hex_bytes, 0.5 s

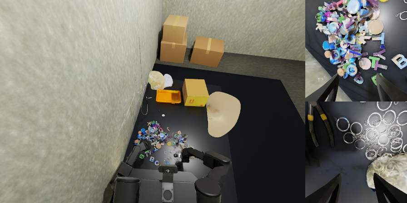R 313 1377 367, 8 100 -3, 5 2 100, 53. L -48 1278 477, 18 88 44, 45 33 -83, 59. Camera 1472, 0 79 62, 100 0 0

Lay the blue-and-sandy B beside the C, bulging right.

76982E7D380C8157FA77D78FA739F3590684B8767D
